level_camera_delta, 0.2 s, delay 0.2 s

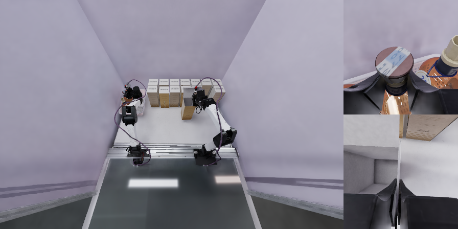R 218 699 556, -7 68 73, 100 1 10, 3. L -482 752 711, -96 1 29, 29 0 96, 33. Camera 956, 1 85 53, 100 -1 0

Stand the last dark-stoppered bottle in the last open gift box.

R439500498504509499498 L498506500498501500467
